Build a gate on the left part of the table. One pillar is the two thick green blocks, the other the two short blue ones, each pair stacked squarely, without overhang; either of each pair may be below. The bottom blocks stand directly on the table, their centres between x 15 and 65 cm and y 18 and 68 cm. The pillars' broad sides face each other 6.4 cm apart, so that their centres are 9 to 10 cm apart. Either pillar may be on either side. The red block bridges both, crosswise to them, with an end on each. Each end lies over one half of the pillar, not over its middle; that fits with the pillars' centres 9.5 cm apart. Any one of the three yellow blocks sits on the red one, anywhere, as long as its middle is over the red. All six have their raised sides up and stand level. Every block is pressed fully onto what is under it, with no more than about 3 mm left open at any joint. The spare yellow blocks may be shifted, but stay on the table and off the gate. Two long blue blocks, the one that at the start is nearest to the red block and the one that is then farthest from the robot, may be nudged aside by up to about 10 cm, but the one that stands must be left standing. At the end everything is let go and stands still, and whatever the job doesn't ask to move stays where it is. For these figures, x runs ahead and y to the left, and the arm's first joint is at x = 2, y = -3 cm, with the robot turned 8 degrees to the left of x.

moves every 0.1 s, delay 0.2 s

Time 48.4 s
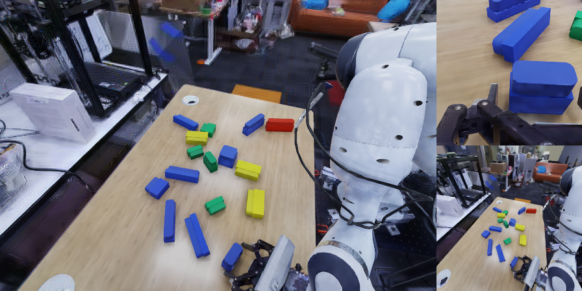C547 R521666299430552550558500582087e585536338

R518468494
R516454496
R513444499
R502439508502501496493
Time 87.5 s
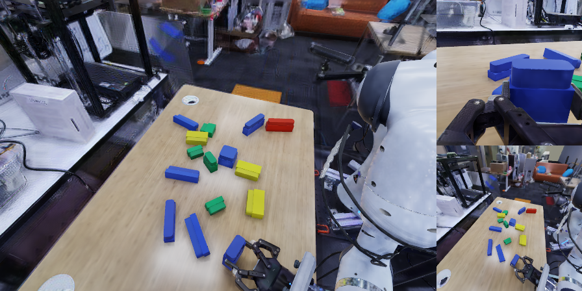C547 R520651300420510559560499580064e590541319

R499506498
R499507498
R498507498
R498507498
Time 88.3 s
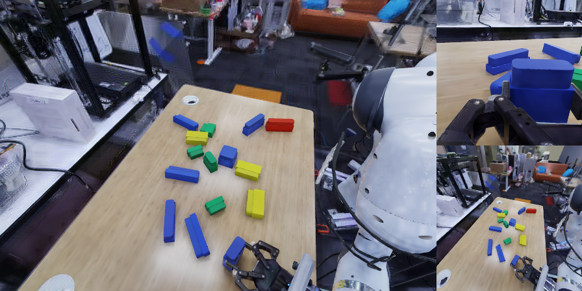C547 R520655300421510560560499580064e588544317

R497506497
R498507497
R498509497
R498509498
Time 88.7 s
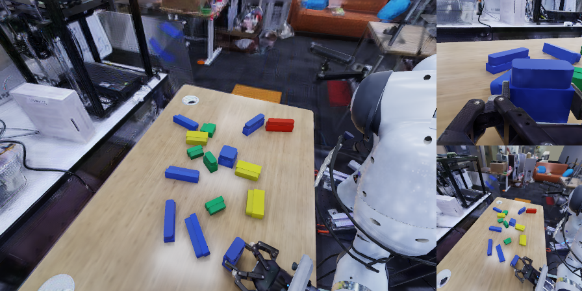C547 R520656300421509560560499580064e588545317

R498509498
R498509498
R498509498
R498509498
R499509499
R499509499
R499509499
R499511499
R499513499
R499514499
R499516499
R499518500
R499520500
R499521500
R499523500
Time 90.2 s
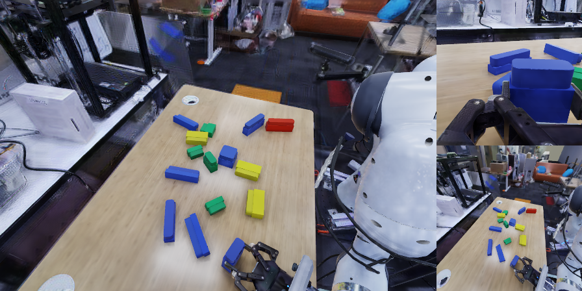C547 R520655300420509560560500580064e588545316

R499525500
R499527500
R500500500500500500490
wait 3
R500496500
R500492500
R500488500500500499490
R500484501
R500480501501500498490
R500477501
R500478501
R502481502
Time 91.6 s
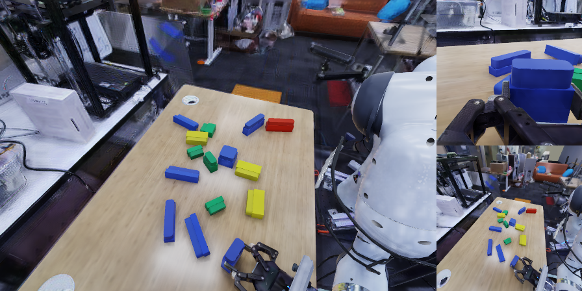C547 R519654299420508559560501580064e588544316

R503485503500500497490
R504488503500500497490
R505489504500500496490
R505489504500500496490
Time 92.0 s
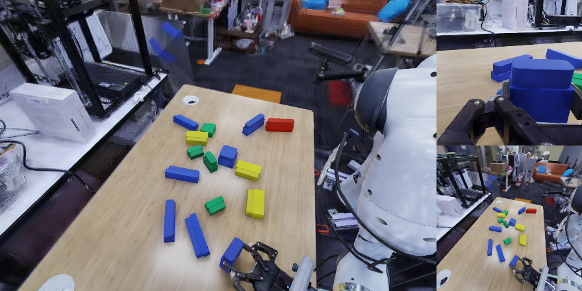C547 R518652299420507559560501580064e589543317

R505490504500500497490
R504492504
R502495504
R501499503
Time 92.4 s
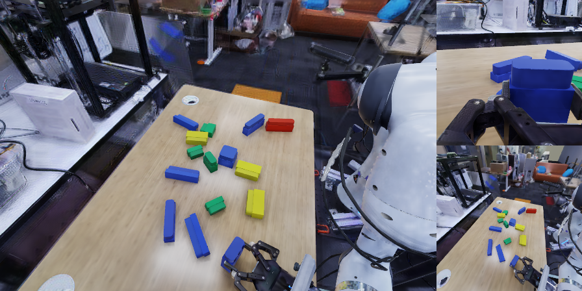C547 R519650299420509559559500580064e590541318

R500502501
R500503500
R500503498
R499503498
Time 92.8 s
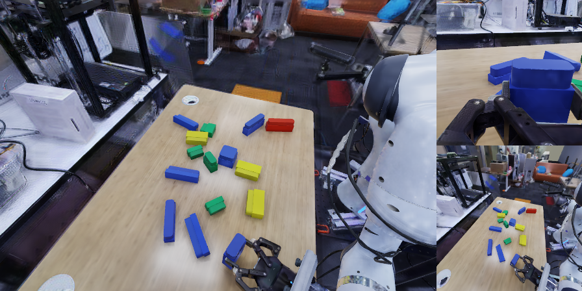C547 R520649300420509559559499581064e591539319

R499503498
R499503498
R499503498
R499503498
R499503498
R499503498
R499502498
R499502498
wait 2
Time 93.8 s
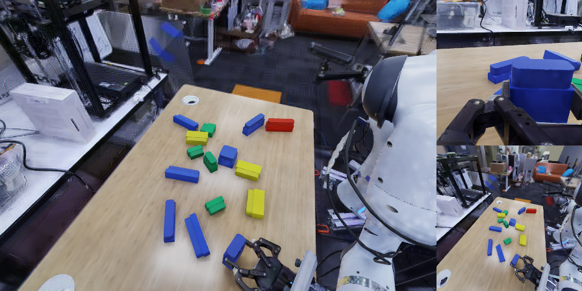C547 R520649300420510559559499580064e591539319

hold
R500498500
R501498500
R501498501
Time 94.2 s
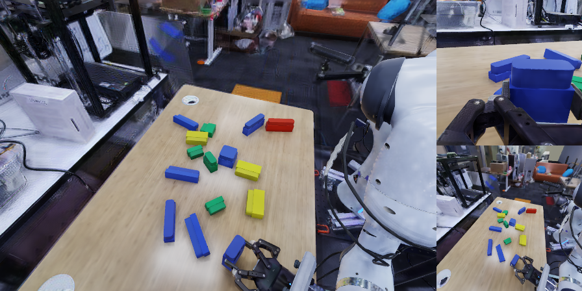C547 R519650299420510559560499580064e590540319

R500499502
R499501503
R498503504
R497504505
R496504505
R496502504
R496501503
R497501502
R497501501
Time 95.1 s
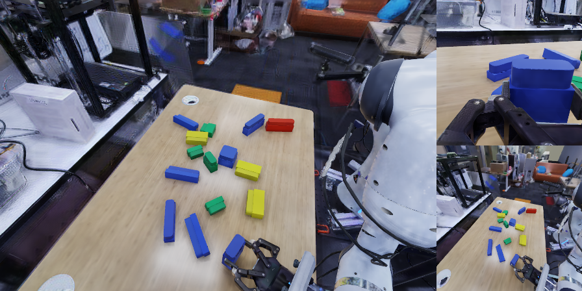C547 R519651300420510560560498580064e590540318

R497501501
R497501501
R497501501
R498501499
R498500498
R498500498
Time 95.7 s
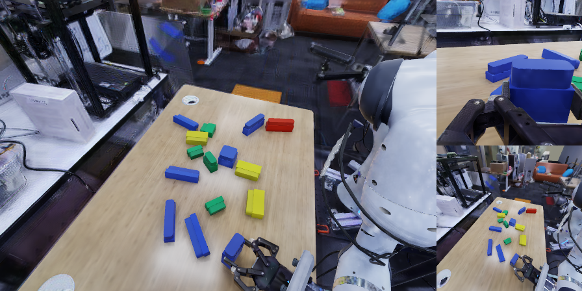C547 R519651301421509560560499580064e590541319

hold
hold
hold
hold
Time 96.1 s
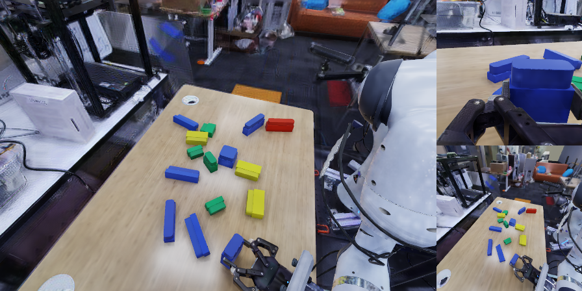C547 R519651301420509559560499580064e590541318

R500502500
R500504500
R500505500
R500506500
R500507499
R500507499500499499490
R500506499
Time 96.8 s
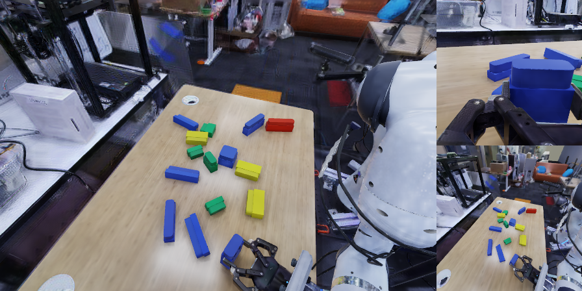C547 R518652301420509559560499580064e589542318

R501506499
R501506499
R500507499
R500507499
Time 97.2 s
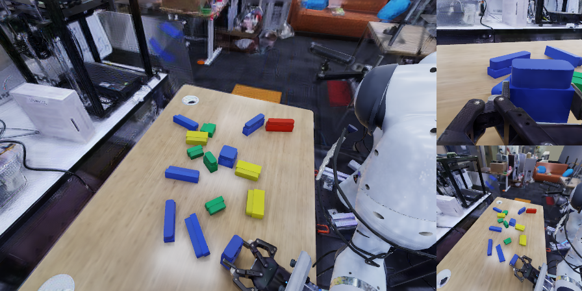C547 R519654301420510559559499581064e589543318

R500507499
R500507499
R500507498
R500507498
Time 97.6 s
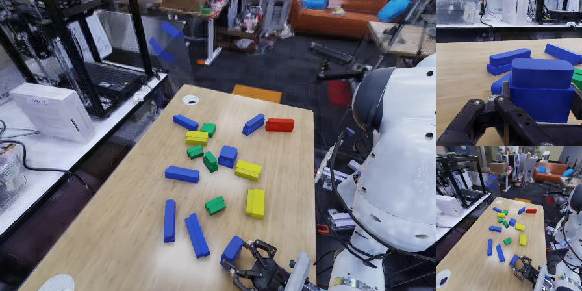C547 R519656301420510559559499581064e588544317

R500509499
R500509499
R501509500
R501509500
R501509500
R501509500
R501509500
R501509500
R501509500
R500505500
R500500500
R500500500500500500524
R500500500500500500524
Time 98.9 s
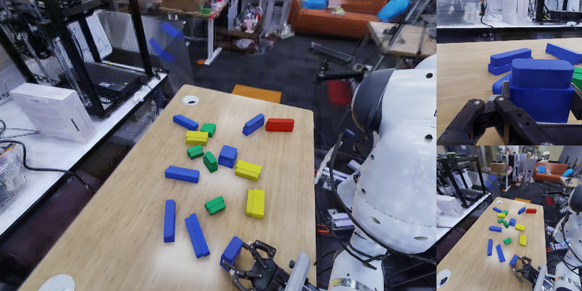C547 R518656301420509559559499581064e588544317

R500500500500500500524
R500500500500500500520
R500501499500500499507
hold
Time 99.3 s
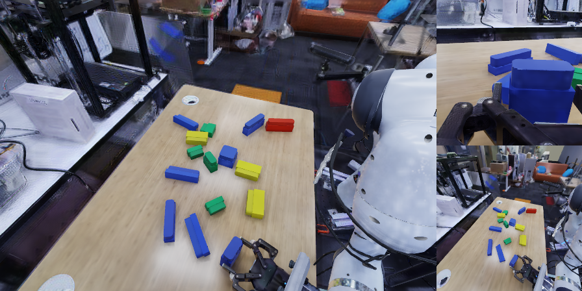C547 R518656301420509559559500581084e588544317

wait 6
R503500499
R505499498
R510498494
R515496491
R520488489
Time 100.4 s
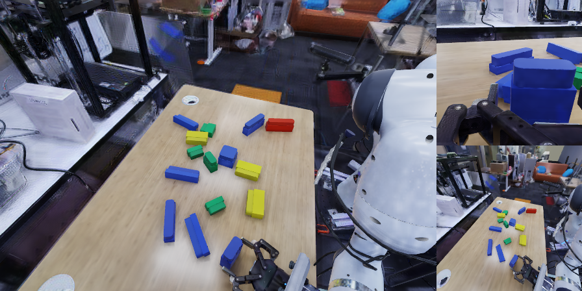C547 R518656300419510558559500581087e588544317

R523479489
R522464492500502500500
R518449496499503500500
R512441507496505500493
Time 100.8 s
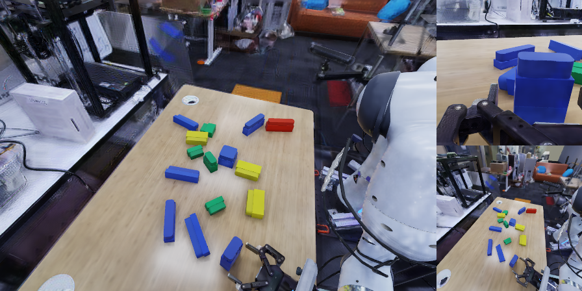C547 R523655295419511557558500582087e591542316

R508439518493506499493
R502448532487508497494
R498458543482510496500
R495466550479512495500
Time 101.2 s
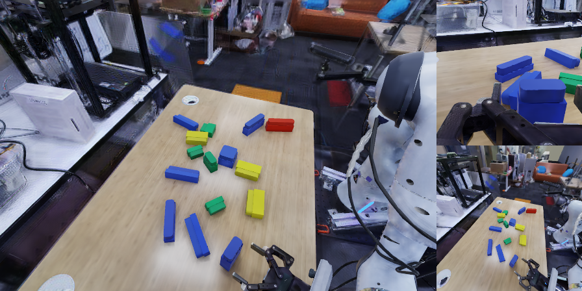C547 R524642294422515560562506578081e597534320

R494470553477513496500
R496474552477514497500
R498475550477515497500
R499478549477516498500
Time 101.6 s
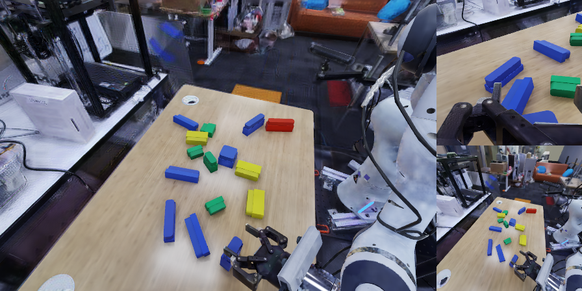C547 R519636304430531564570517569081e604523331

R499479548477517499500
R499481548478517499500
R499482548479518499500
R501485547479518498500
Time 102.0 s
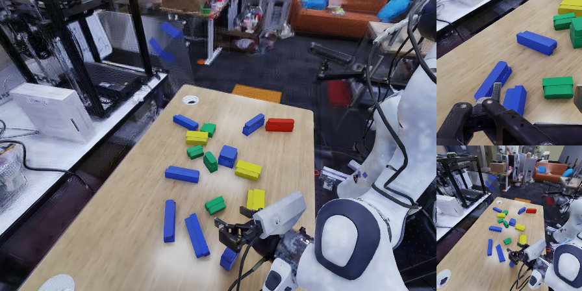C547 R514630318443551564582531549081e614516340

R501486546479518498500
R502488546480518498500
R502489545480519499500
R504492545480519499500
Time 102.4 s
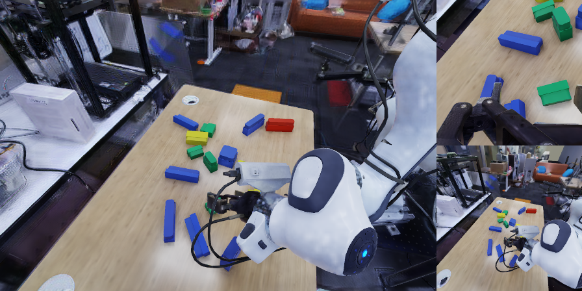C547 R510627330456567560589537525081e620513345

R504494543480520499500
R504495543481520499500
R504496542481520499500
R503497541481521498500
